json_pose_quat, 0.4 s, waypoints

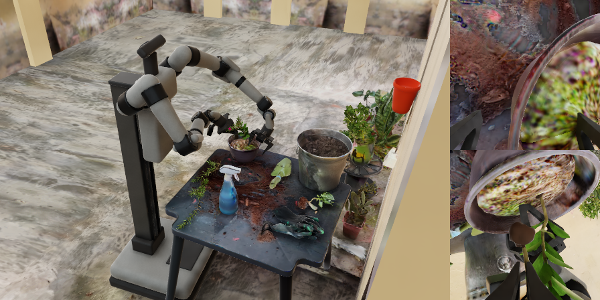R 286 234 188, 62 38 -69, -23 92 31, 6. L 384 276 81, -38 -32 -87, -93 12 36, 81. Camera 807 -1468 1299, -26 78 -56, 95 32 0
{"right": {"position": [0.286, 0.234, 0.188], "rotation": [0.349, -0.054, 0.917, 0.187], "gripper": 0.006}, "left": {"position": [0.384, 0.276, 0.081], "rotation": [0.255, 0.664, -0.702, -0.014], "gripper": 0.081}}

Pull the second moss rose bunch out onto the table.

{"right": {"position": [0.304, 0.210, 0.193], "rotation": [0.263, 0.085, 0.934, 0.225], "gripper": 0.004}, "left": {"position": [0.378, 0.280, 0.072], "rotation": [0.250, 0.668, -0.700, -0.026], "gripper": 0.080}}
